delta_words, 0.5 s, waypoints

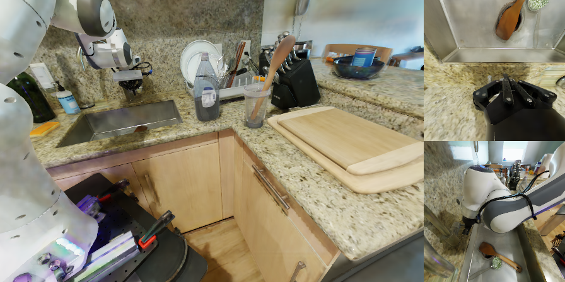R -482 300 1025, -13 94 33, -95 -3 -30, 1. Camera 516, -4 55 84, 100 7 0

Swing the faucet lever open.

R right 5 away 5 ccw 1 tipright 2 close 1
